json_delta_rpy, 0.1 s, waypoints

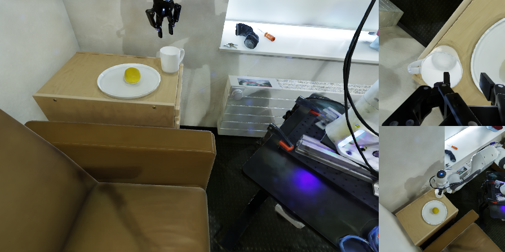R 716 153 158, 2 -7 -100, 12 99 -7, 42. Camera 110 639 449, 45 -51 -73, -70 -72 7

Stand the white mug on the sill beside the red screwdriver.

{"arm": {"position": {"x": 25.2, "y": 0.6, "z": -15.5}, "rotation": {"roll": -0.6, "pitch": 0.5, "yaw": 1.0}, "grip": 0.51}}
